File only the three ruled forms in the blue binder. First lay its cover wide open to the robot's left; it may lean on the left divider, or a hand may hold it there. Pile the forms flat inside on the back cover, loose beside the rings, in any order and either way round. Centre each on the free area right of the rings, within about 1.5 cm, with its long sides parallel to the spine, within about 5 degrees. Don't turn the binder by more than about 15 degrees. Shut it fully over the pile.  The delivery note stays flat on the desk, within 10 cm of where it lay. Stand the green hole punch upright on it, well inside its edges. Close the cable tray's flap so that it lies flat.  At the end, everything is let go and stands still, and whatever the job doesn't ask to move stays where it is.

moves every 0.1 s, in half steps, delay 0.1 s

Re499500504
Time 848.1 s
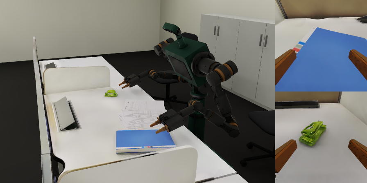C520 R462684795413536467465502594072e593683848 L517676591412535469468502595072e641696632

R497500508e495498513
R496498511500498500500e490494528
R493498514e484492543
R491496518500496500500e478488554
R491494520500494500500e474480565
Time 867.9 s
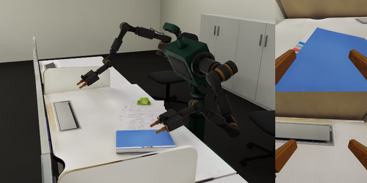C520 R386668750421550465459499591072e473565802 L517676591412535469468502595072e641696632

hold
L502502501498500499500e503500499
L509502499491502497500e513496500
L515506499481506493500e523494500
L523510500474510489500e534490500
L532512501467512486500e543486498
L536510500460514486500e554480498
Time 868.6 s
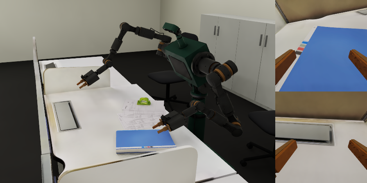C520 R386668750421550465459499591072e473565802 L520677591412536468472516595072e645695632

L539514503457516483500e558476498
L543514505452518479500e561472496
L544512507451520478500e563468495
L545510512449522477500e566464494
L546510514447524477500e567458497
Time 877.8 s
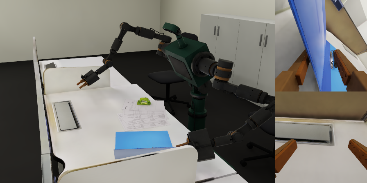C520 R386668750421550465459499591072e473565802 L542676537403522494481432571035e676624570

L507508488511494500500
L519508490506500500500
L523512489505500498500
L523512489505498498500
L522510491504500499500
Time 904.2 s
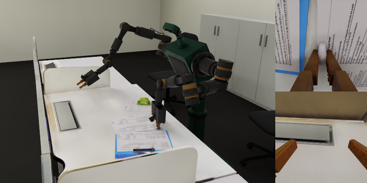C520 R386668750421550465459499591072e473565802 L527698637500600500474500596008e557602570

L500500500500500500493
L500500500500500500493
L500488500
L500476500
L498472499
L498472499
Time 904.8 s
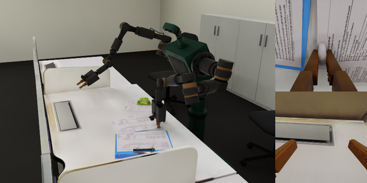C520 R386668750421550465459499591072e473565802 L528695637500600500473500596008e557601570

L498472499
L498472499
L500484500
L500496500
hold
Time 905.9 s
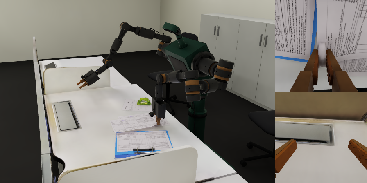C520 R386668750421550465459499591072e473565802 L527689633500600500476500597008e562597567

L492496397500508500493e571508449
L500498383499508502493e585510448
L509500376500506500493e593514448
L521500378501508498493e595516455
L529502385500508500493e594516464
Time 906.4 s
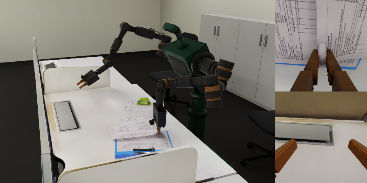C520 R386668750421550465459499591072e473565802 L526689606499600499485501599008e580599555

L535504398500506500493e589518470
L534506419501506498493e573516480
L531506439503504499493e558514487
L519504464e537508492
L507500486e513502498
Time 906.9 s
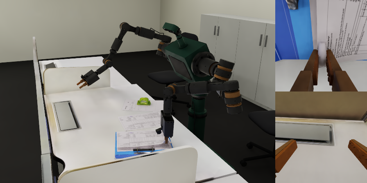C520 R386668750421550465459499591072e473565802 L535690581500600500492500600008e602603548

hold
hold
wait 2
L500512500
L498524499
L500528500
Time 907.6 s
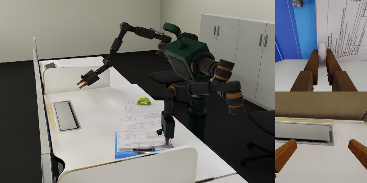C520 R386668750421550465459499591072e473565802 L535691579500600500492500600008e603604548

L501526498
L501522498
L500518500
L500508500500500500522
L500502500500500500522
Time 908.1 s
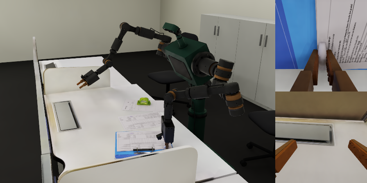C520 R386668750421550465459499591072e473565802 L535697579500600500492500600011e603606548

L500500500500500500515
hold
hold
hold
hold
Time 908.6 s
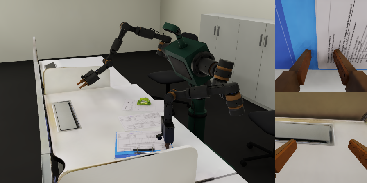C520 R386668750421550465459499591072e473565802 L535697579500600500492500600030e603606548

L500488500
L500476500
L498472499
L498472499
L498472499
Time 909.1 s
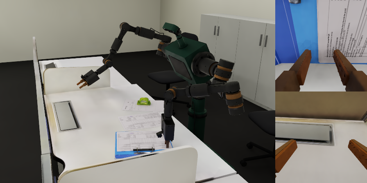C520 R386668750421550465459499591072e473565802 L535694579500600500492500600030e603605548

L497472501
L497480501
L498492499
hold
hold
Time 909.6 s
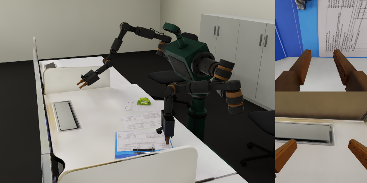C520 R386668750421550465459499591072e473565802 L535688579500600500492500600030e602603548

hold
L498500506e493498502
L491500520e480496503
L479500539498496499500e461492509
L472500560496494501500e441490515
L470502578497494501500e429488519
L473504592497492501500e420486527
L477506604497492501500e413488535
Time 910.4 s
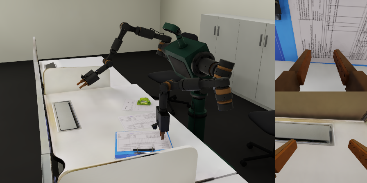C520 R386668750421550465459499591072e473565802 L528688594500600498486502599030e589600552

L481508617500494500500e408490543
L491510620500494500500e408494550
L502512620500494500500e412496556
L513514617503494499500e420498556
L518512609503494499500e428500557
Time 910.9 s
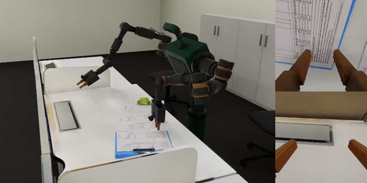C520 R386668750421550465459499591072e473565802 L525690622499600498478502597030e568598562

L523512595503494499500e438502554
L524510576e451502546
L518506555501498498500e464502536
L512504532e480502520
L506502513e494502506
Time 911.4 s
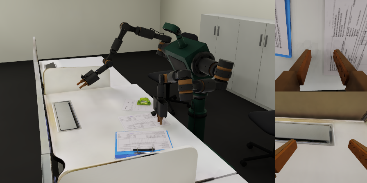C520 R386668750421550465459499591072e473565802 L531693645500600500473500596030e553599575

hold
hold
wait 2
L500508500
L497516501
L499518502500498500500
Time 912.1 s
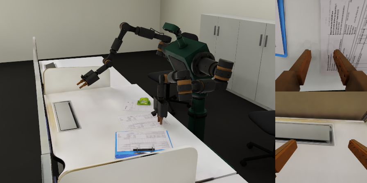C520 R386668750421550465459499591072e473565802 L531693646500600500473500596030e552599576

L499516502
L499516504
L499518504
L500510500
hold
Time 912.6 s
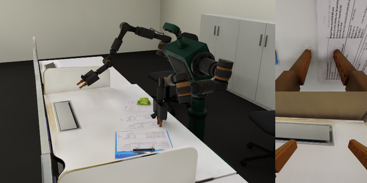C520 R386668750421550465459499591072e473565802 L531698647500600500472500596030e551602577

L500500500500500500471
L500502500500500500471
L500500500500500500480
L500500500500500500492
L500500500500500500493
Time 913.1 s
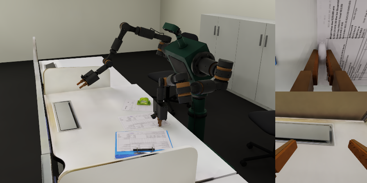C520 R386668750421550465459499591072e473565802 L531698647500600500472500596008e551602577

L500500500500500500493
L500500500500500500493
L500488500500506500493
L500476500500514500493
L498472499500518500493
L500482500500512500493
L497482501500510500493
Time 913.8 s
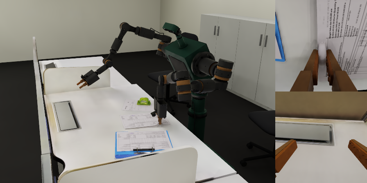C520 R386668750421550465459499591072e473565802 L531694647500600500481500598008e551600577

L499476502500516500493
L500472500502516501493
L498482499500510500493
L498494499
hold
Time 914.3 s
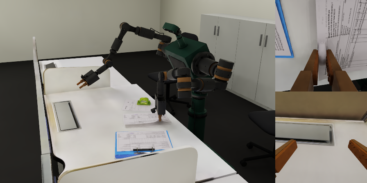C520 R386668750421550465459499591072e473565802 L531689647501600500492500600008e552596576

hold
hold
L495500492e506500494
L484498469e518502479
L469496438499500502493e538502460
L460496409e552504449
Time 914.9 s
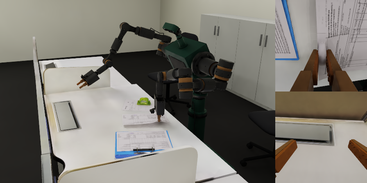C520 R386668750421550465459499591072e473565802 L529689645501600500493500600008e553596575

L460496386499498502493e566506441
L467496367e580508437
L477498356e586510439
L492500351e592512446
L508502354e592514452
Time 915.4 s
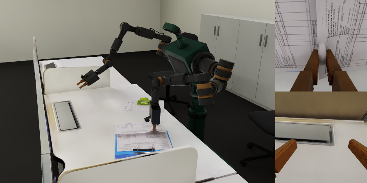C520 R386668750421550465459499591072e473565802 L520688609499600499494501600008e574598559

L517504370e584514462
L523506389e572514471
L523504417503498499493e554512481
L518502451e533508491
L506502483e510504497
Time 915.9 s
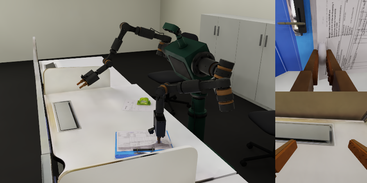C520 R386668750421550465459499591072e473565802 L524689580500600500493500600008e593601550

hold
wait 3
L498512499
L496522499
L498528499
L498528499
